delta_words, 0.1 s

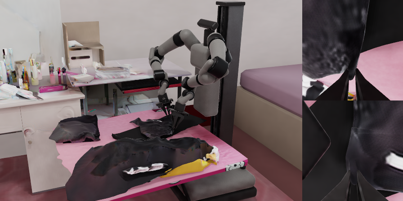R 102 774 1859, 28 93 -22, -96 25 -15, 9. L 129 770 1694, -24 94 -23, 94 29 16, 9. Camera 825, 0 34 94, 100 0 0

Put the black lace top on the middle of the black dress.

R left 1 down 4 near 2 tipleft 1 close 9 L right 1 down 2 away 1 tipaway 0 close 9
